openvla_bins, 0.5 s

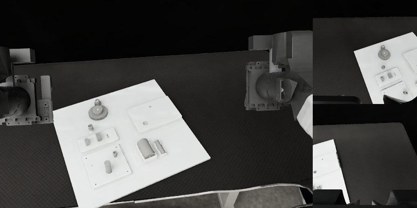R 226 -1 672, -5 -9 99, 100 -4 4, 23. L -282 32 662, -5 -6 100, 100 -4 5, 74. Camera 711, 0 -70 -72

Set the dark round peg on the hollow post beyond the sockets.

done
